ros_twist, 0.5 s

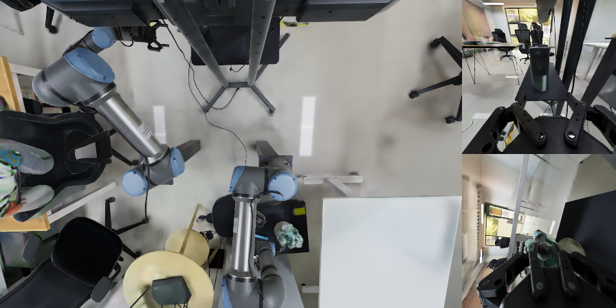R -532 -381 687, 5 -94 -35, -27 32 -91, 36. L 664 236 740, 0 -95 -30, -100 -2 4, 88. Camera 278 -151 1840, -19 7 -98, 0 -100 -7

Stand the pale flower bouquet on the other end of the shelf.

right_twist: {linear: {x: 0.196, y: -0.046, z: 0.203}, angular: {x: -0.01, y: 0.00, z: 0.21}}
right_gripper: {position: 0.000}
left_twist: {linear: {x: -0.270, y: -0.033, z: -0.003}, angular: {x: 0.35, y: -0.03, z: -0.16}}
left_gripper: {position: 0.088}
